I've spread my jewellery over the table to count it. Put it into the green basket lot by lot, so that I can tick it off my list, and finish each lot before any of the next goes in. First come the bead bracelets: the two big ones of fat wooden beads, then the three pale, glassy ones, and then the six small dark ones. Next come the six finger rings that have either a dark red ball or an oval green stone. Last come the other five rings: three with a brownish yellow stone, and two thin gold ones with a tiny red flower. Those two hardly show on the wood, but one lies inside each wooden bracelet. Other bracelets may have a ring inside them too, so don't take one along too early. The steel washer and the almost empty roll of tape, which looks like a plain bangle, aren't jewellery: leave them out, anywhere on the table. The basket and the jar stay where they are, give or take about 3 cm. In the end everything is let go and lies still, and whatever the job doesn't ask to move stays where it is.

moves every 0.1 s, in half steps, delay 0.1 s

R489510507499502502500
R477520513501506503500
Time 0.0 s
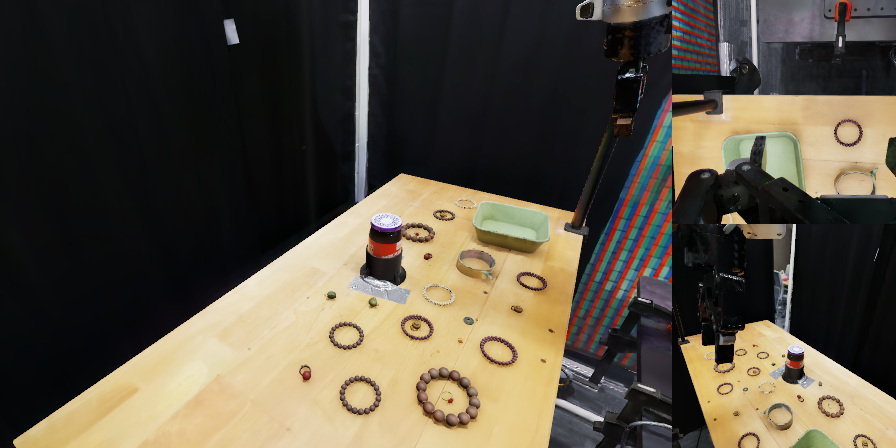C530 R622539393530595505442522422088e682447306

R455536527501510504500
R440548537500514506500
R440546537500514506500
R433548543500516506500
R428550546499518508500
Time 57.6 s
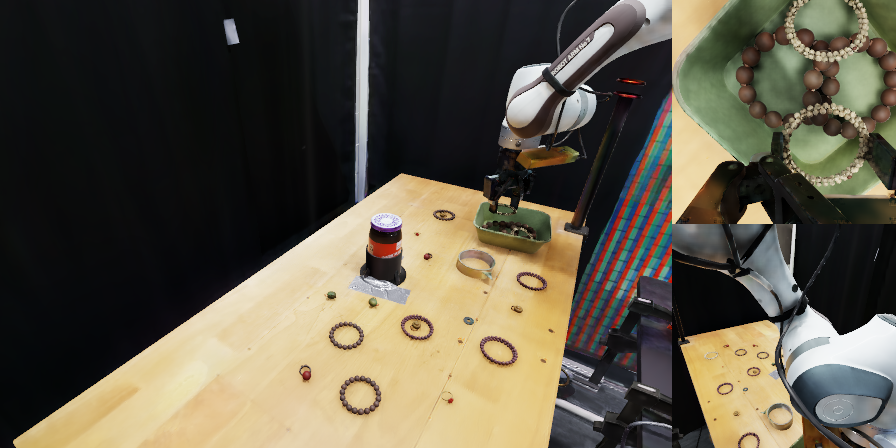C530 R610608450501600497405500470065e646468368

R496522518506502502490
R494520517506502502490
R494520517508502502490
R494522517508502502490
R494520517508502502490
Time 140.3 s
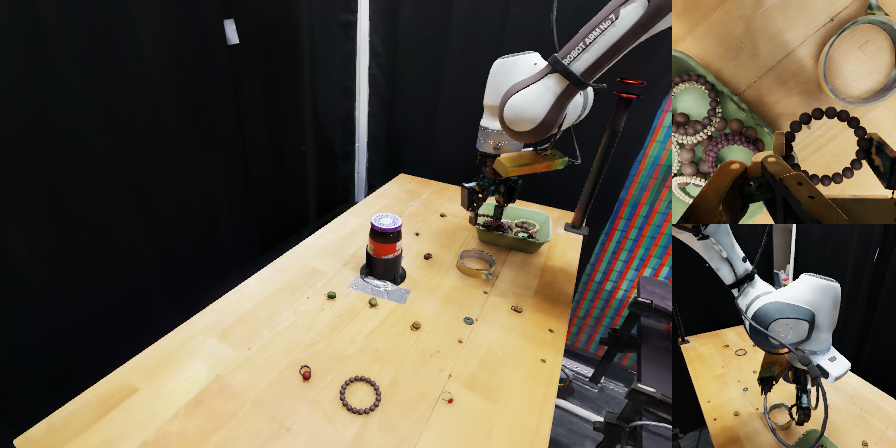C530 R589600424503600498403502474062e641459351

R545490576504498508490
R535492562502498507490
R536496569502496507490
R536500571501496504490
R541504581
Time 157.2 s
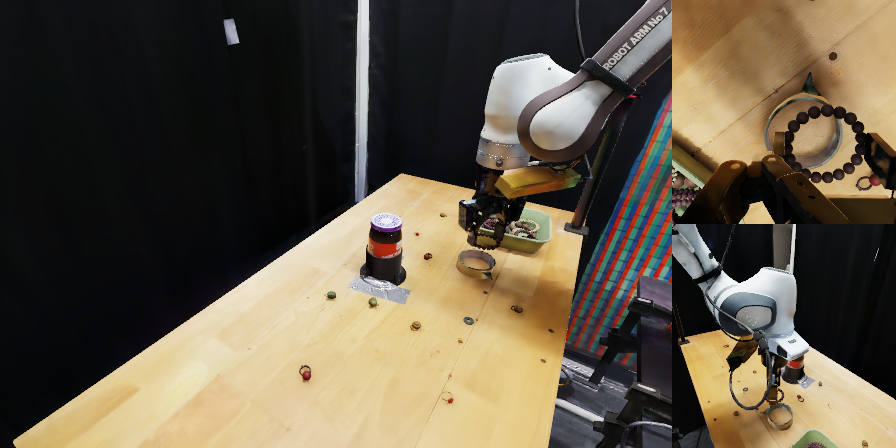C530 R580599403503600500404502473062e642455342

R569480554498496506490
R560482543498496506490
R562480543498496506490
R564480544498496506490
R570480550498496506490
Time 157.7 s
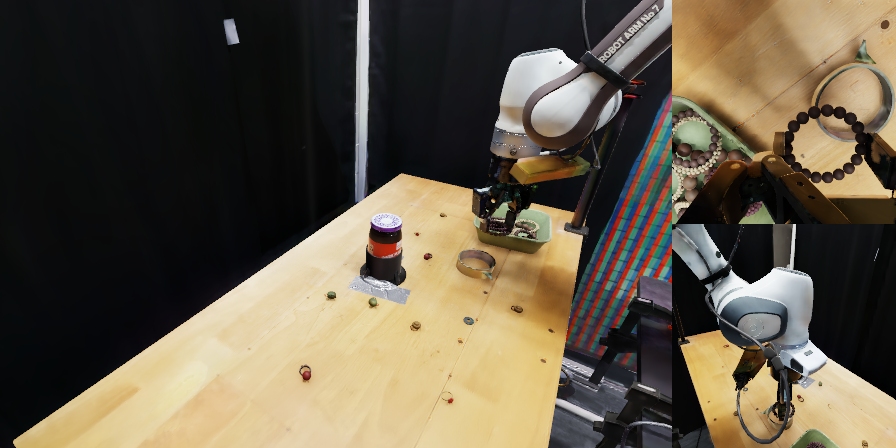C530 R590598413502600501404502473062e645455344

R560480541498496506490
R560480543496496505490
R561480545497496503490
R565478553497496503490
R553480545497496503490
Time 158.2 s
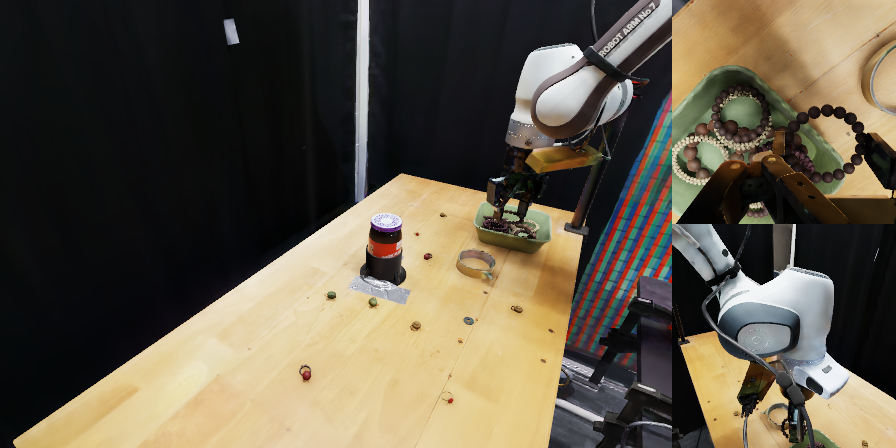C530 R602596423502600501404502473062e648455346

R556482548496496505490
R557484552496496505490
R563486558496496505490
R551490550497496503490
R553506551497496503490
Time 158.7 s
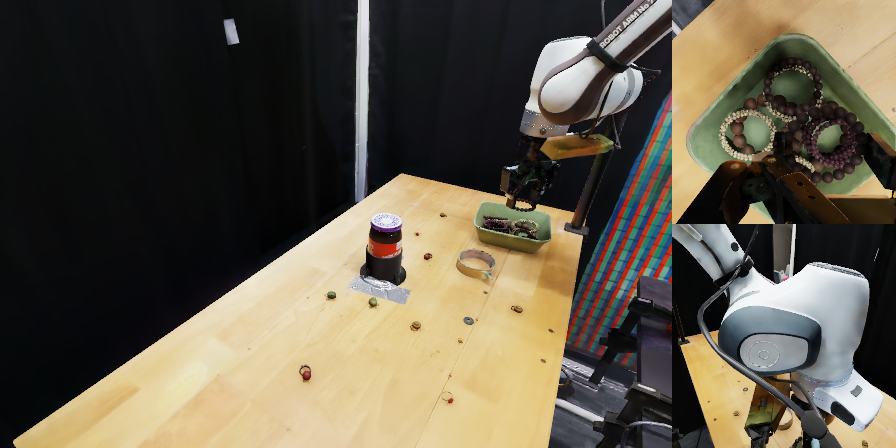C530 R613593433501600501404502473062e650455349

R553520551495496503490
R557532557495496503490
R543526543497496503490
R531538535497496503490
R519542525498496506490
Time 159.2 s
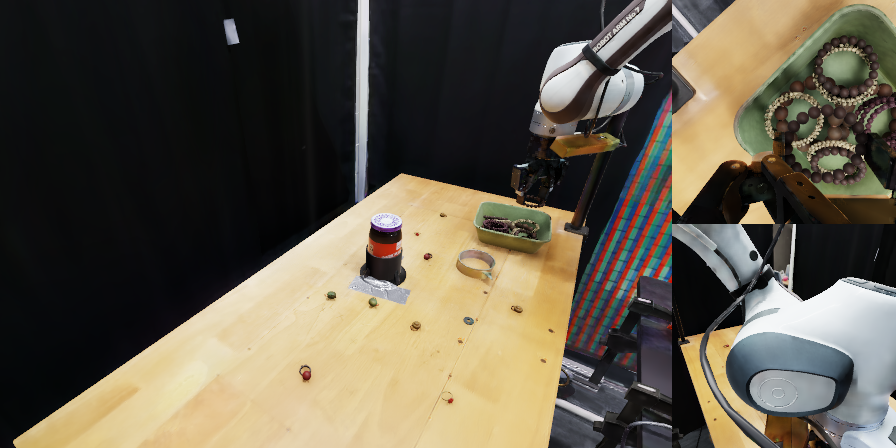C530 R623598441502600500404502473062e650458355

R514546521498496506490
R510536520501496504490
R506534519503496505490
R501530515503496505490
R500528513502498507490
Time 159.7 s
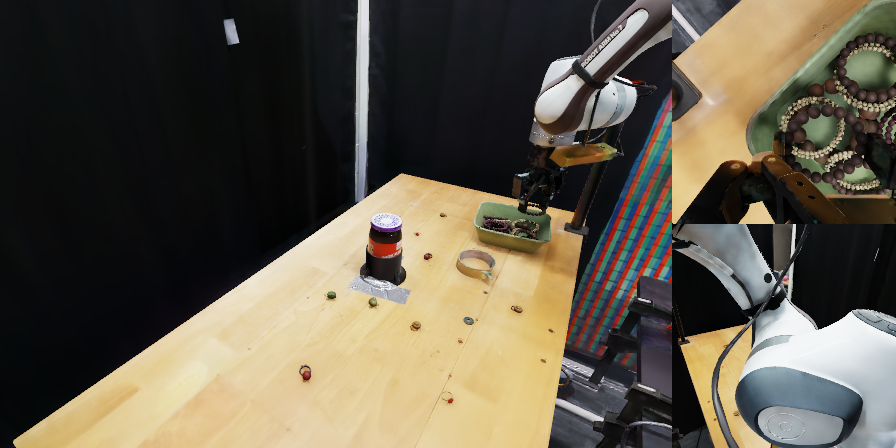C530 R625604442503600498404502473062e648461359

R498526512502498507490
R498520512504498508490
R496518511504496508490
R497518510504496508490
R498520508502496507490
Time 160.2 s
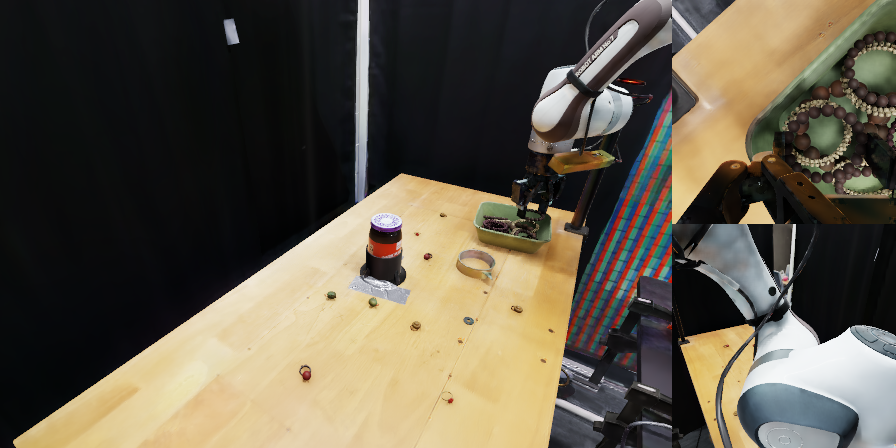C530 R626608442502600498404502473062e647462361

R498518508502496507490
R498514508503498505490
R495508509504498506490
R494504511504498506490
R494502511504498508490
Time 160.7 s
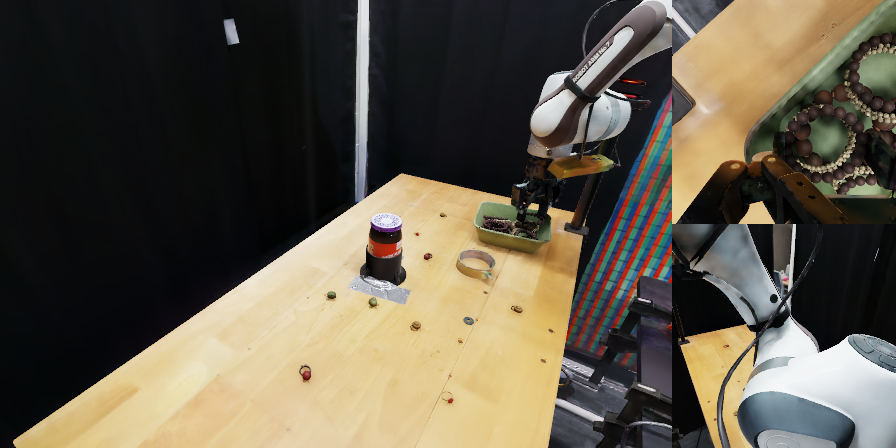C530 R626610443502600498404502473062e647463362

R495502509504498508490
R498502506503498505490
R501502503
hold
hold
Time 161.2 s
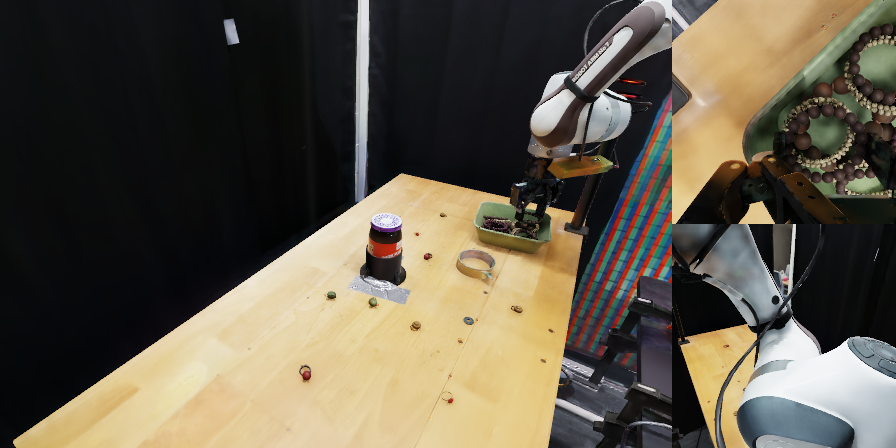C530 R625610444500600500404500472062e647463363

hold
hold
hold
hold
R501498498500500500514
R501496498500500500509
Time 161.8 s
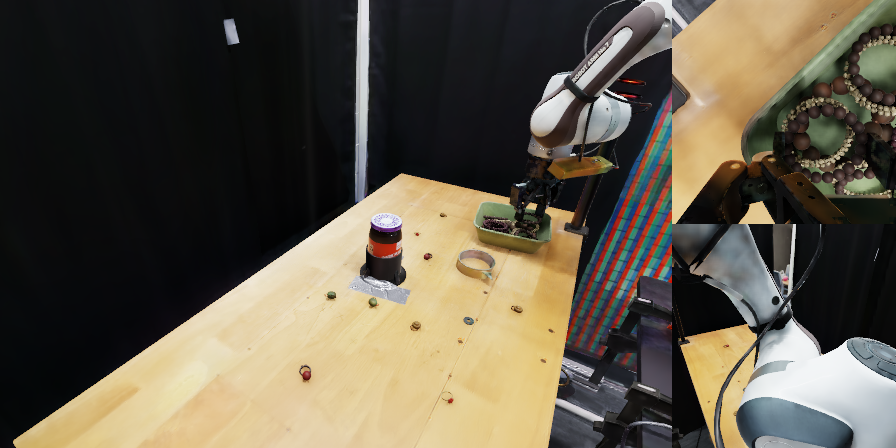C530 R625610444500600500404500472065e647463362

R501482496500500500509
R500468494
R482446484500500500480
R467426472500500500480
R442434458498500499482
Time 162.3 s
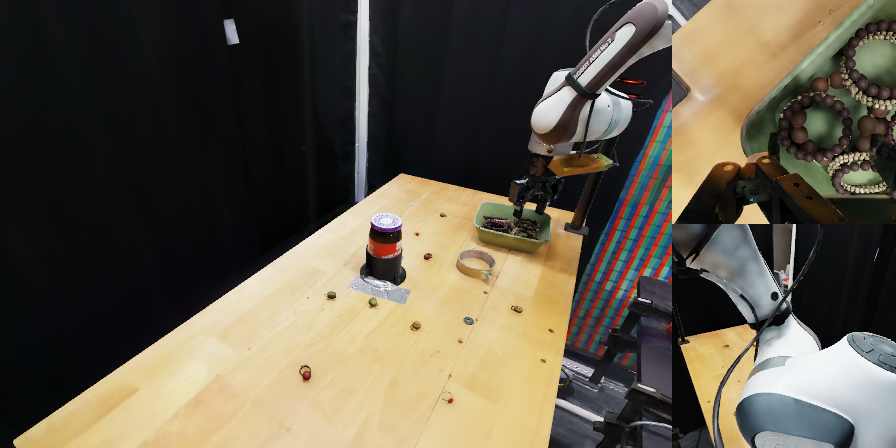C530 R623606444499600501404499471058e647462361

R425446446495502496493
R416464441495502496500
R442480454496502494500
R444492459496502494500
R443500460496504494500
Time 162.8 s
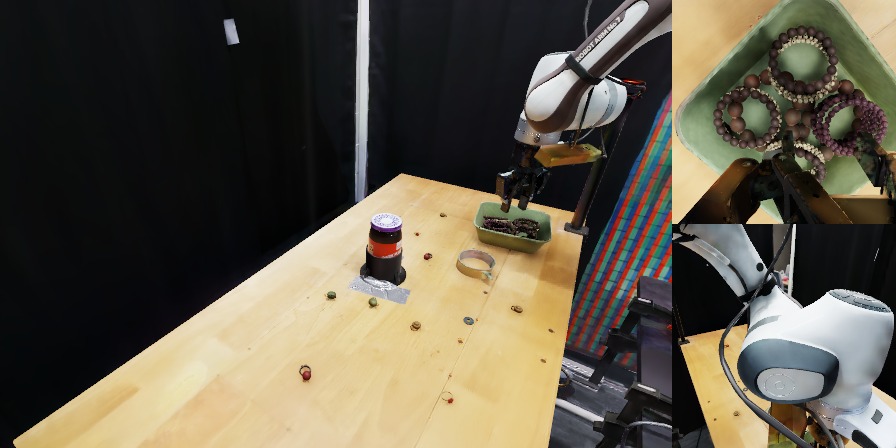C530 R608601437497600501405497470051e646459355

R431502461496504494500
R445502467496504492500
R438506471496504492500
R432510476496504492500
R420514474496504492500
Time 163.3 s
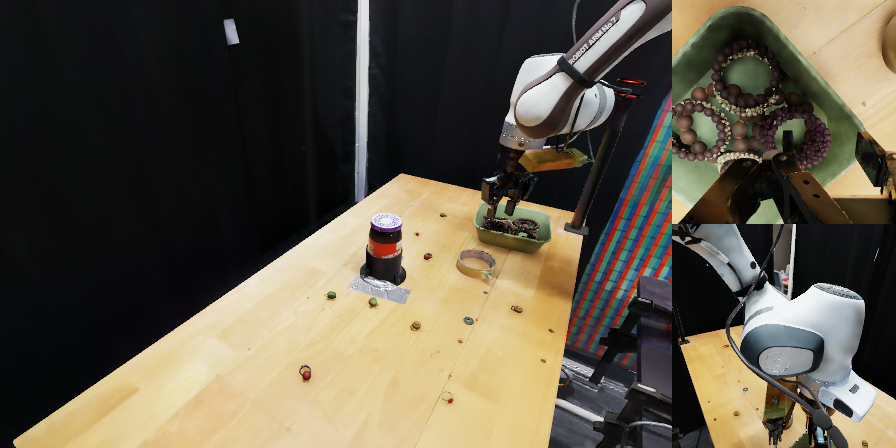C530 R597601431496600501405497470051e643460353

R439514482496504492500
R435514481497504491500
R432516482499504491500
R421516478499504491500
R437512481498504493500
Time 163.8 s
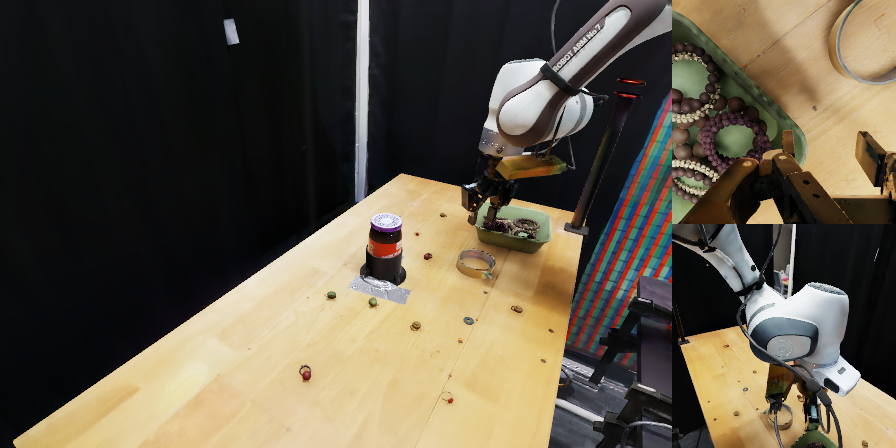C530 R583603426496600501404497471051e638462353

R435514481496502492500
R430516481496504492500
R419518478497504491500
R436516483499504491500
R435522481499504491500
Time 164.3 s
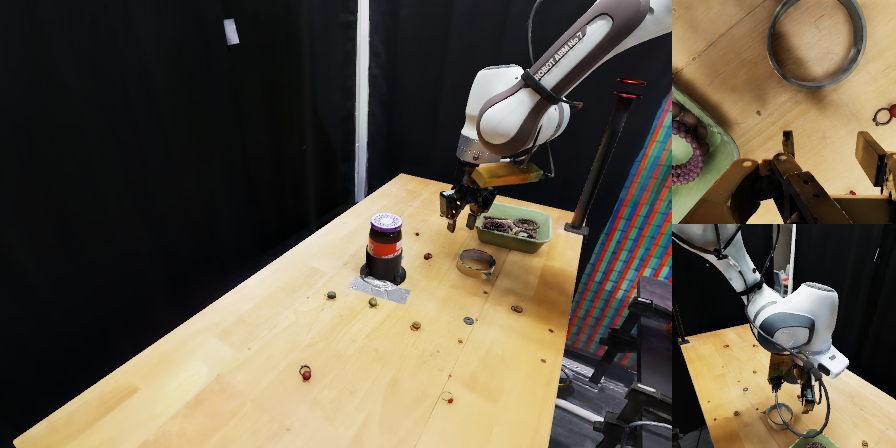C530 R570605421496600500405496471051e633465354

R435526481499504491500
R434528483499504491500
R438534484499502491500
R447536487499502491500
R459536491499502491500
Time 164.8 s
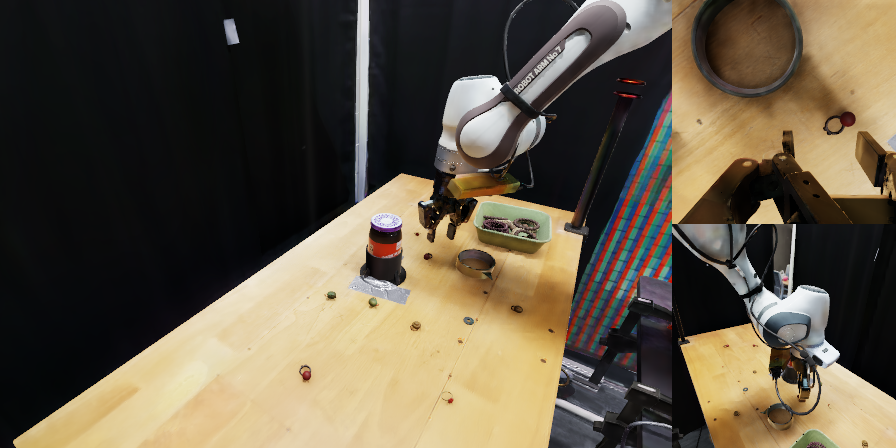C530 R558610417496600500405496470051e627470354

R475526498499504491500
R485526501499504491500
R492526504499504491500
R493526502501504492500
R493526502501504492500
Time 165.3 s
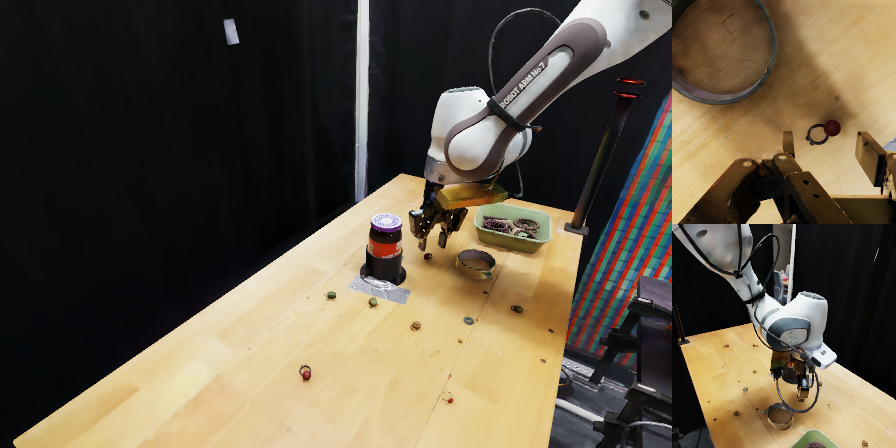C530 R555615416497600499404497471051e623473356

R493518502501502492500
R493518502500502494500
R495518503502502494500
R495522503502502494500
R494518504502502494500
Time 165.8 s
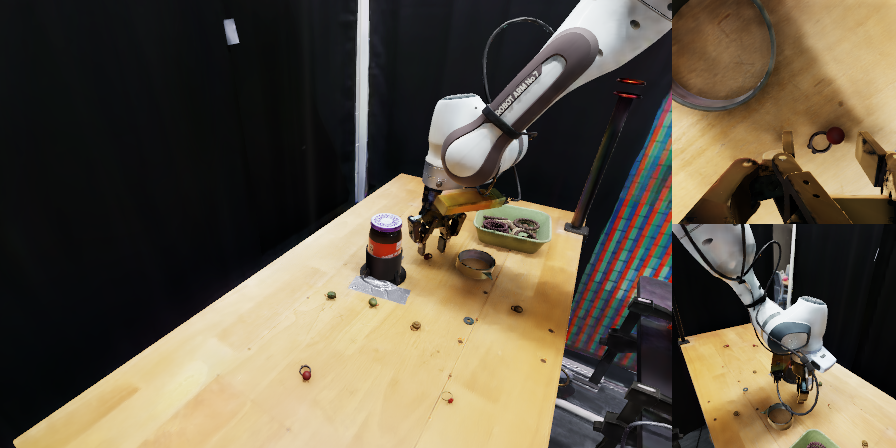C530 R556617416498600499404497471051e622475356

R492514506502502494500
R492510506
R492506506
R494506504
R494504504
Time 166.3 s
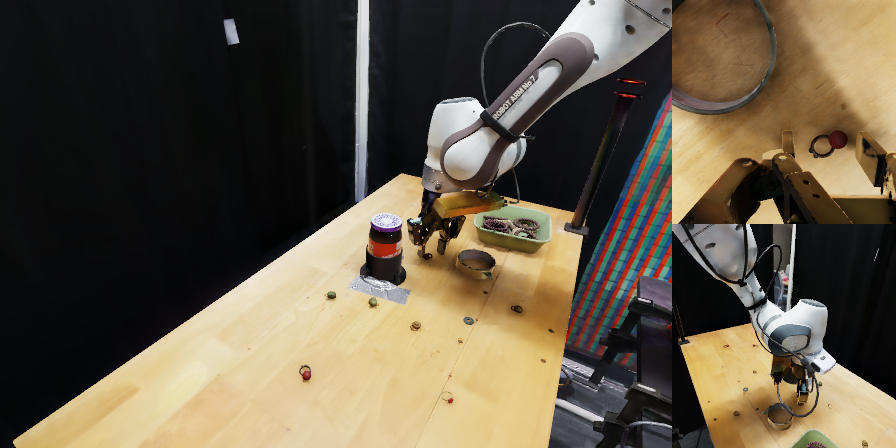C530 R555619416498600499404498471051e621476357

R495504503
R497504501
hold
R504500499
R506498500
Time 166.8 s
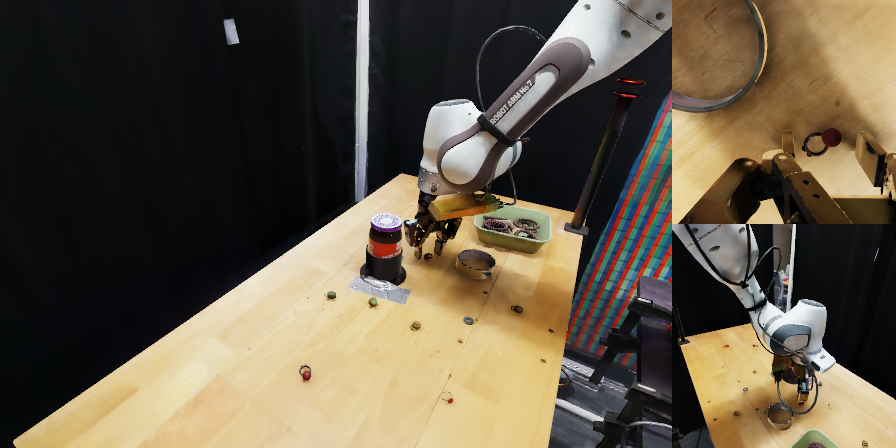C530 R554620417499600500404499472051e620477357

R506496500
R504496499
R503498499
hold
hold
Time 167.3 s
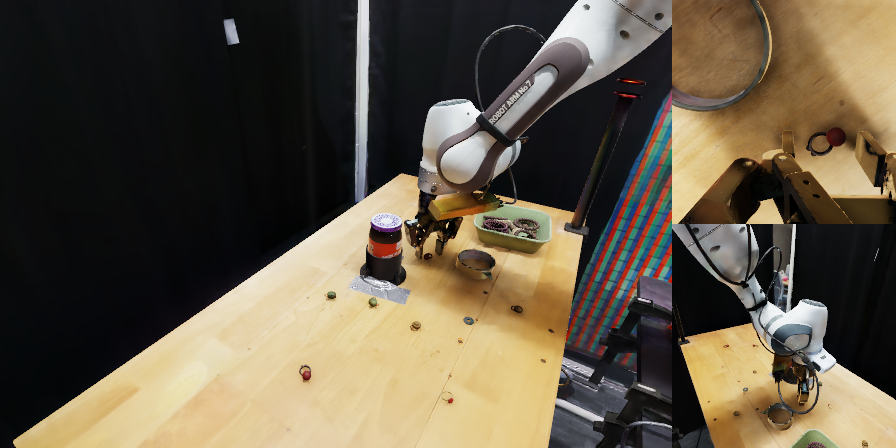C530 R555619417500600499404500472051e620477357

hold
R503498499500500500460
R503498499500500500460
R503498499500500500460
R501498498500500500463
R501498498500500500473
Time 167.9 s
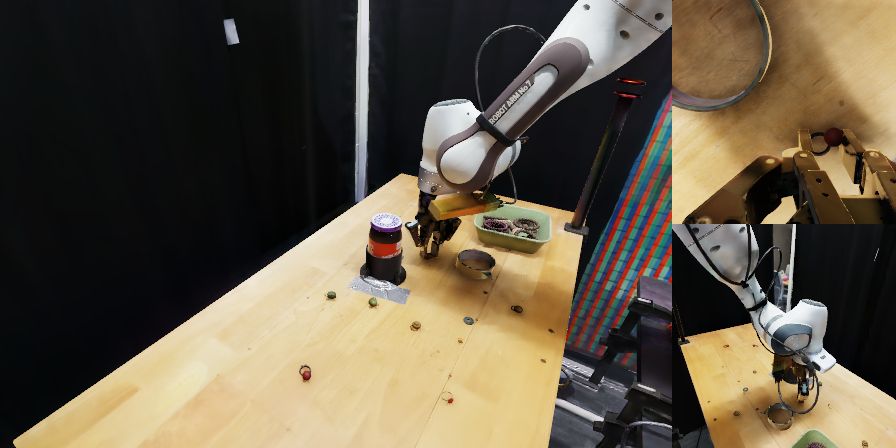C530 R555619417500600499404500472027e620477357

R501498498500500500474
R503498499500500500474
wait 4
R501482498
R503464499
R522438503
R542418505
R567422507
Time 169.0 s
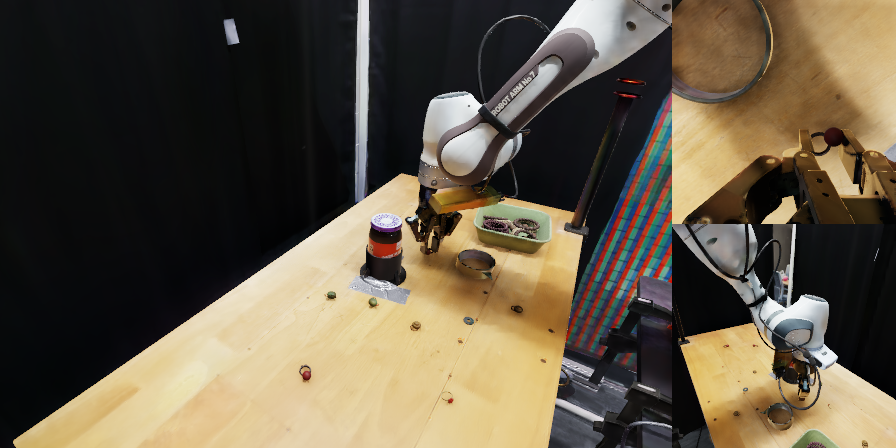C530 R557612418501600500404501473027e624473355

R585432509
R596446508
R580464505
R582472506
R582474508
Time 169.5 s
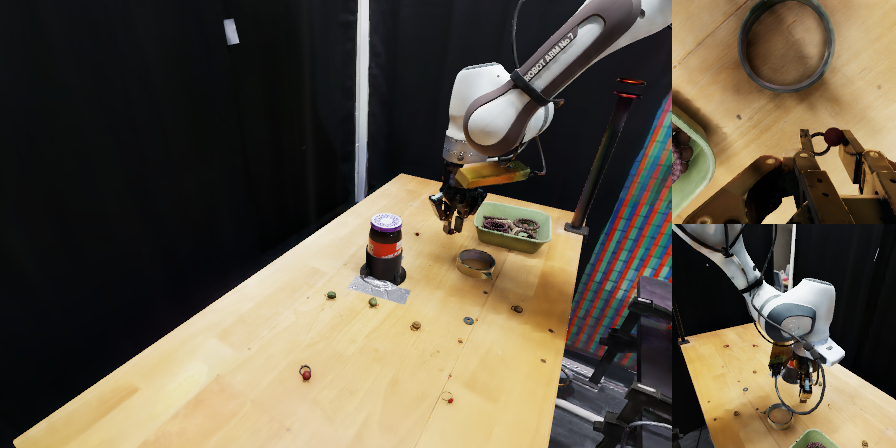C530 R570603420501600500403501474027e632465352

R589474510499494504490
R574476512501496504490
R576474512501496504490
R577474515503496505490
R585474517503494505490
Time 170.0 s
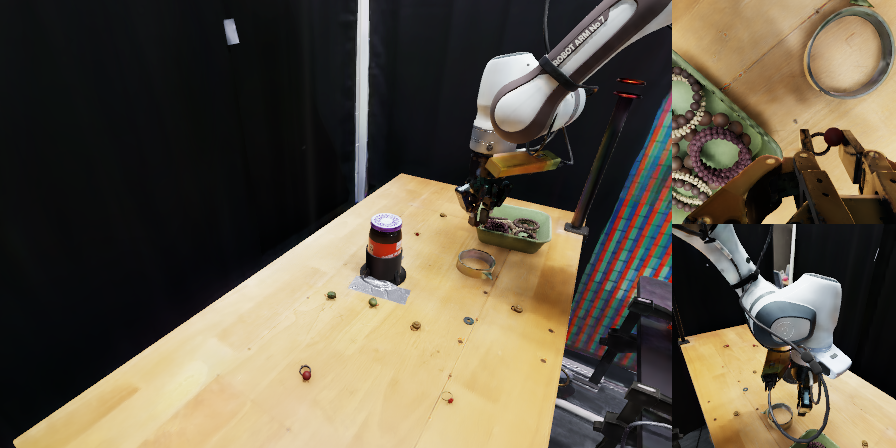C530 R586599422502600498403501474027e640459350

R569478514503494505490
R572478517503494505490
R577480517503496505490
R586480520503496505490
R570484519504496506490
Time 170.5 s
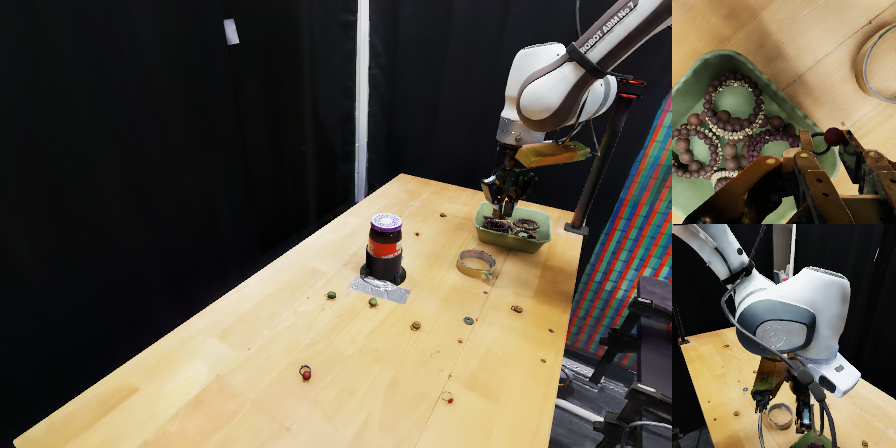C530 R602596425502600497403501474027e646456348

R570500517504494506490
R571516515505494504490
R574528518505494504490
R560542517507496504490
R541550517506496506490
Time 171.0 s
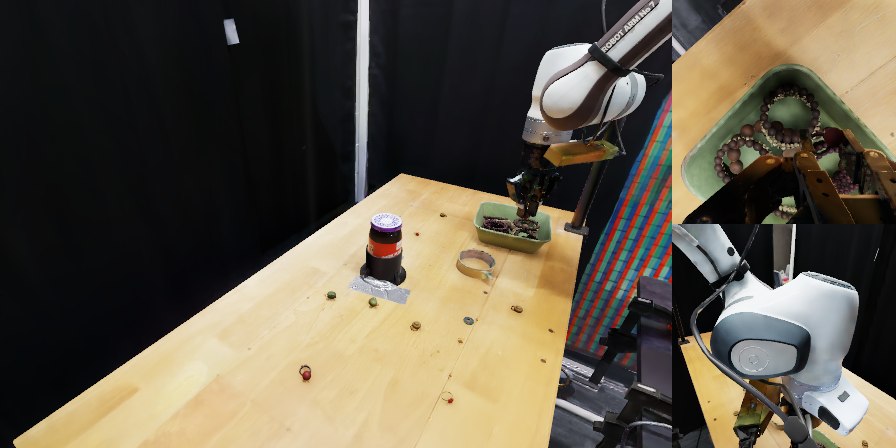C530 R614598425502600497404501473027e650455348

R522552516506496506490
R508544515504496506490
R501542517504496506490
R496538520506498506490
R494536519506498506490
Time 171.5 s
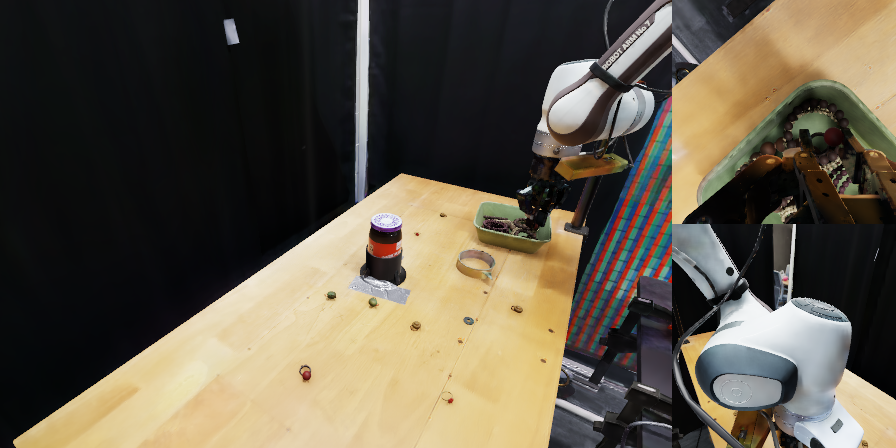C530 R618604425502600497404501473026e649456350

R492534518506498506490
R492528518504498506490
R492528518504498506490
R494526519504496506490
R493528521506496506490
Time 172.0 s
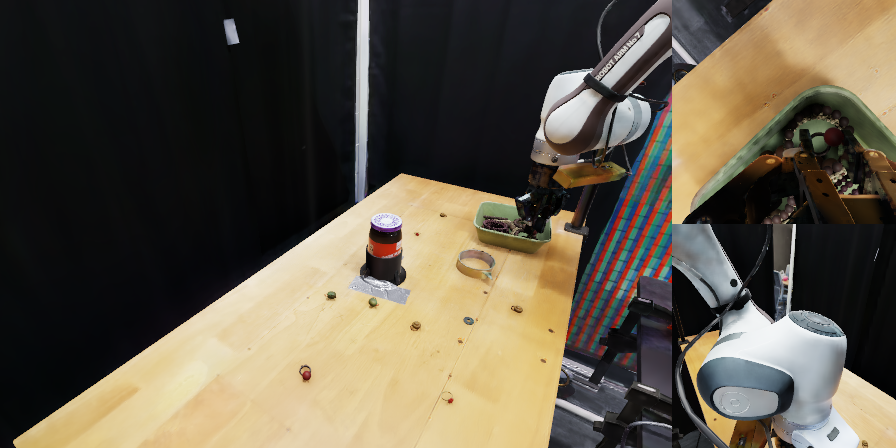C530 R618608424502600497404501473026e647457353

R493526521506498506490
R493522521506498506490
R491516520504498506490
R491512520504498506490
R491510520504498506490
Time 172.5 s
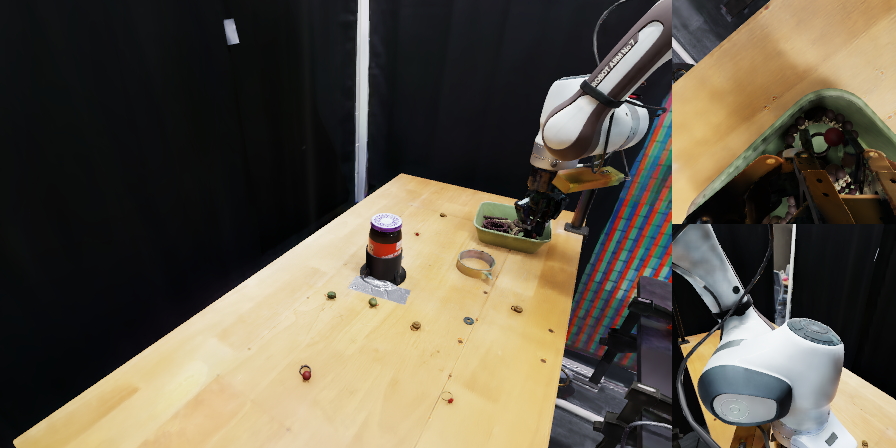C530 R619610424502600497404501473026e647459354

R491510520504498506490
R494510519505498504490
R495508515
R497506510
R496502505
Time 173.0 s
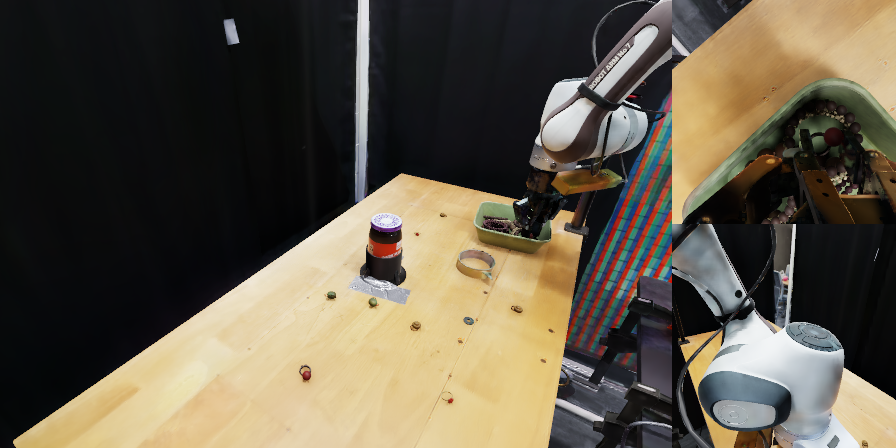C530 R618612427500600500404500472026e646459355

hold
hold
hold
hold
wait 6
R501496498500500500514
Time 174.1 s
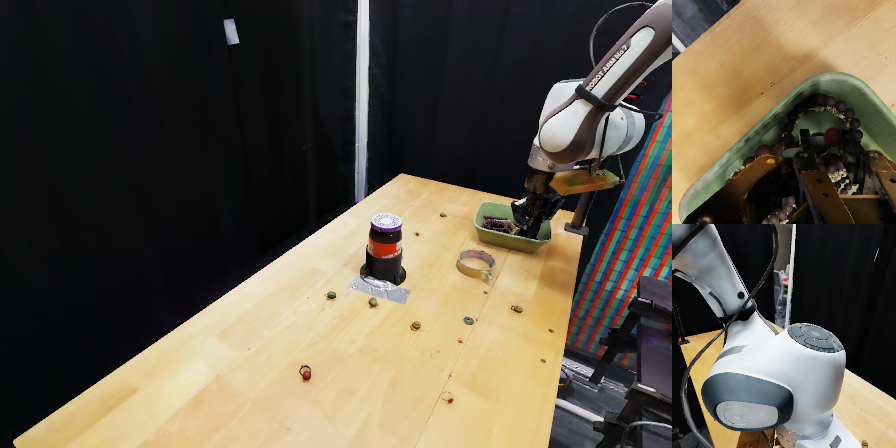C530 R617612427500600500404500472026e646460356

R501496498500500500509
R501482496500500500509
R502466494
R492442491500492500506
R485422487498484499508
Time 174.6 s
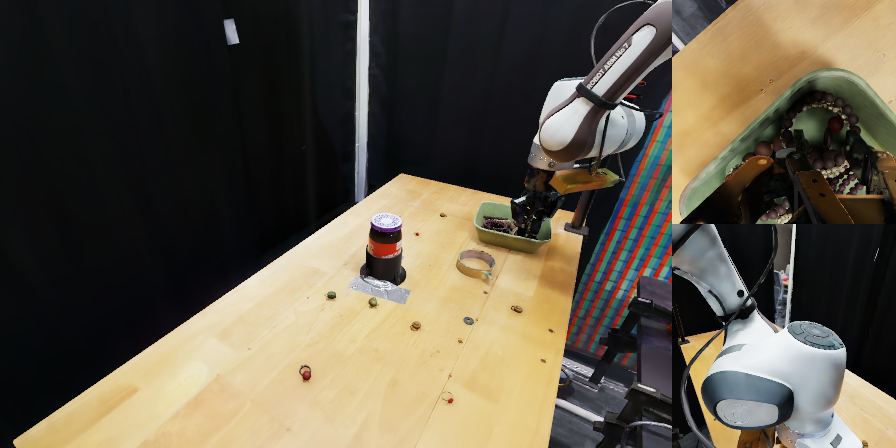C530 R616608428499600501404499471040e647458353

R461424483497470497506
R440434483497458497500
R420456487497450497500
R410478492497446497500
R408496499497444495500
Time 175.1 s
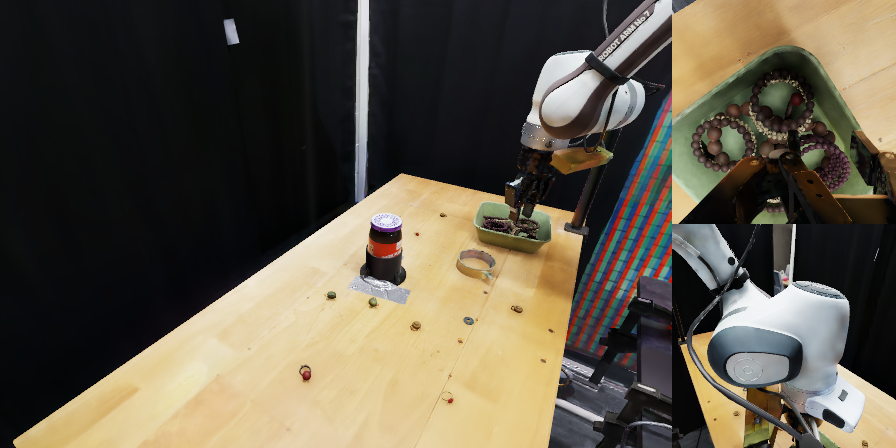C530 R605598426498600501413498450043e648456349

R408508506497444495500
R406518511497444495500
R405524513498444493500
R405526515498444493500
R403528514498444493500
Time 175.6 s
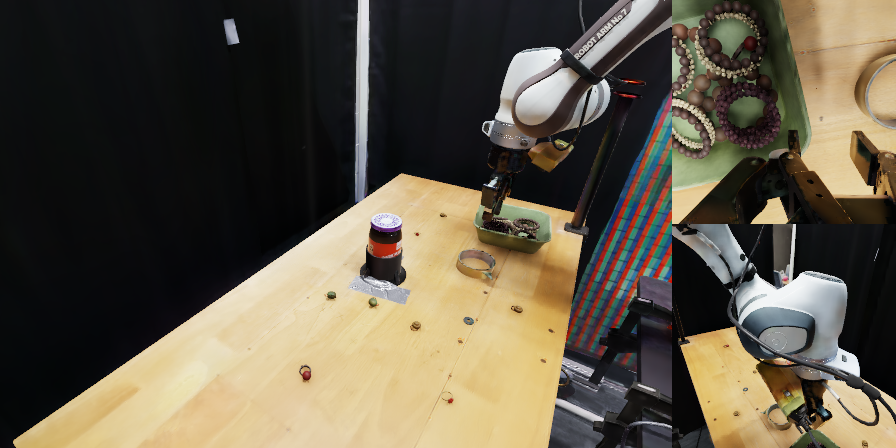C530 R586599426497600501438499421043e642460352

R402526516498444493500
R402526516498444493500
R402526516498444493500
R400526516498444493500
R400526516498444493500
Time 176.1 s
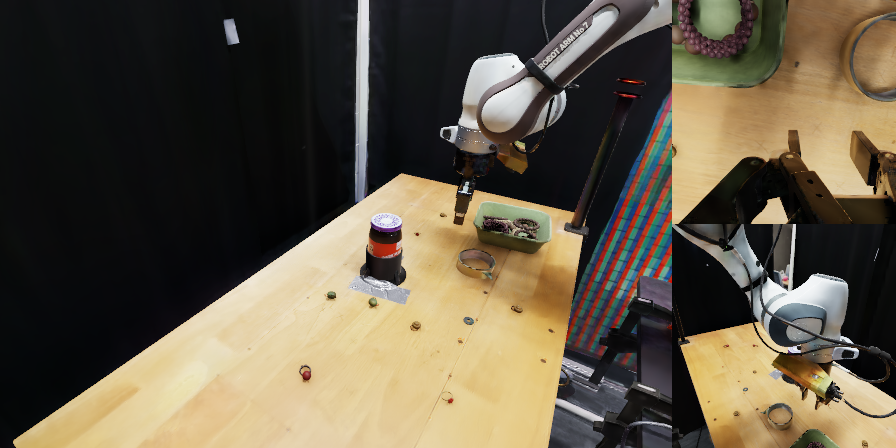C530 R569601427498600501465500406043e636466357

R400526518498444493500
R400528518498444493500
R400528518500444494500
R400532518500444494500
R400534518500444494500
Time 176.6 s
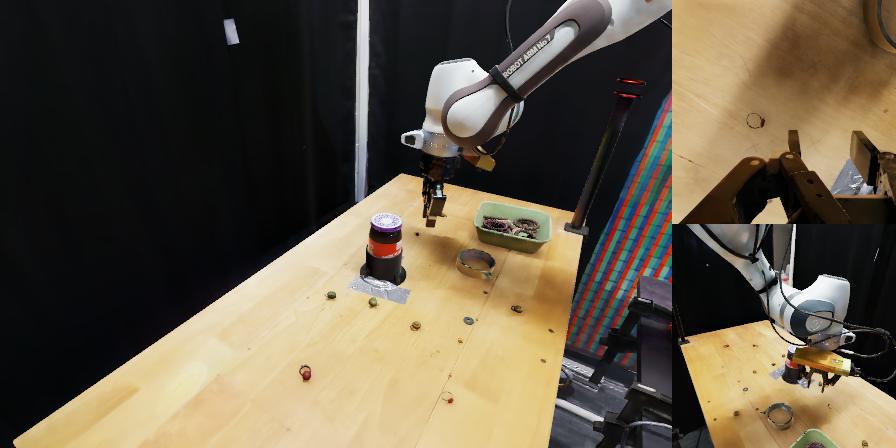C530 R551603429498600500499500400043e628474362

R400538518500444494500
R404542517499446496500
R427538516499460496500
R441542514500470494500
R451544514500476494500
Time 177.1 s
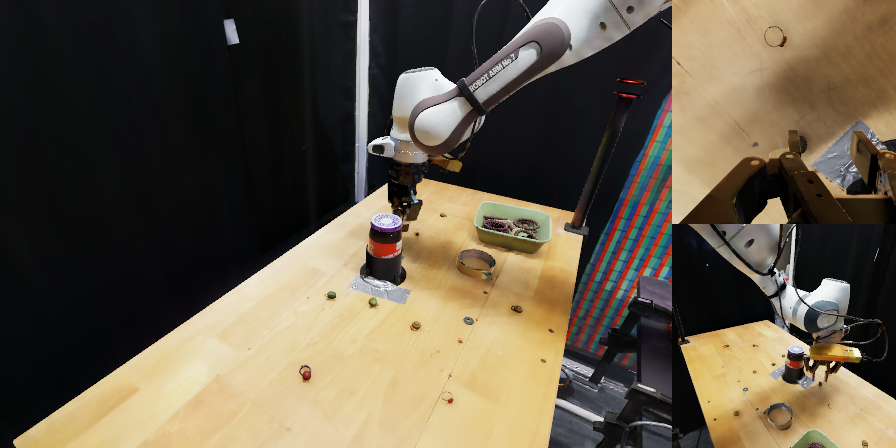C530 R536608430498600500529500404043e621486367

R456544511500480494500
R466536508500486494500
R477536507500490494500
R485536506502494494500
R492534504502496494500
